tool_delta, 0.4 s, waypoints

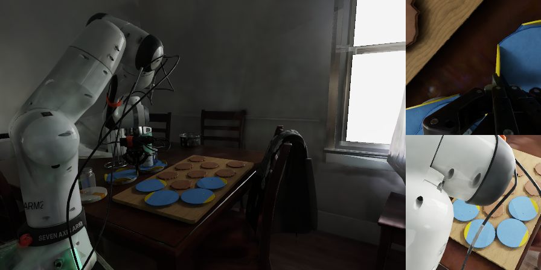R -327 398 1110, 0 100 -1, -97 0 -25, 2. Camera 437, -1 21 98, 100 4 0

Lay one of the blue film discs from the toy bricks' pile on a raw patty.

R503493398500499501498
